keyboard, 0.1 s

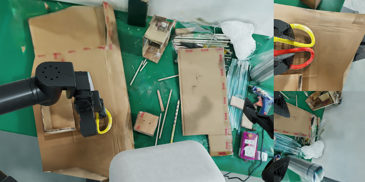R 386 907 187, -17 60 78, 98 3 19, 92. L -153 1066 128, 3 97 -26, -98 -2 -19, 33. Camera 1146, 0 98 21, 100 0 0

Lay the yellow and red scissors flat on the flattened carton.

L> f2 x33
